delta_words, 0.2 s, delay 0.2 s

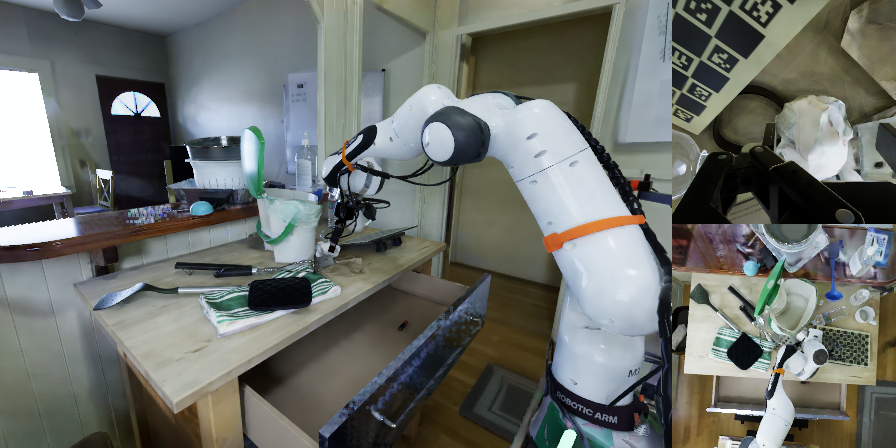R -9 364 1054, -29 96 5, -14 1 -99, 77. Camera 403, 0 26 97, 100 0 0

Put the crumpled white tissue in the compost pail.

R left 8 down 5 away 6 tipnear 1 ccw 1 tipleft 2 open 1
